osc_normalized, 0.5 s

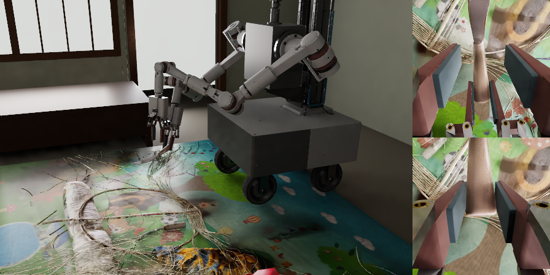R 522 -17 276, 30 34 -89, 62 -78 -9, 25. L 576 25 341, 8 6 -99, 61 -79 0, 40. Camera 941 1682 960, -32 -88 -34, -94 34 0

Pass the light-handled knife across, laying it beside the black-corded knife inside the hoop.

[0.000, 0.000, 0.000, 0.000, 0.000, 0.000, 1.00, -0.067, -0.030, -0.429, -0.012, -0.008, 0.085, -0.07]
